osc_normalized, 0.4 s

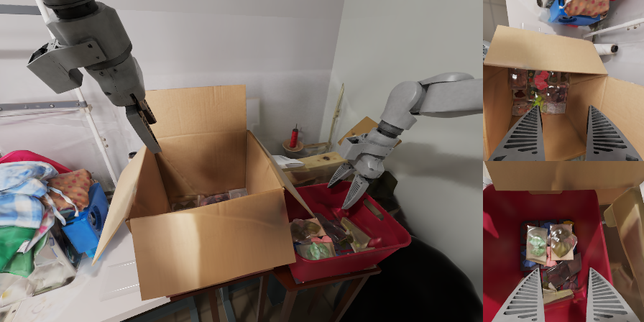R 533 -315 216, 4 26 -97, 99 9 7, 85. L 471 221 473, 40 -6 -91, 87 33 36, 86. Base. Camera 49 28 662, 84 -3 -54, -3 -100 1

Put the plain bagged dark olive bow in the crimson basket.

done
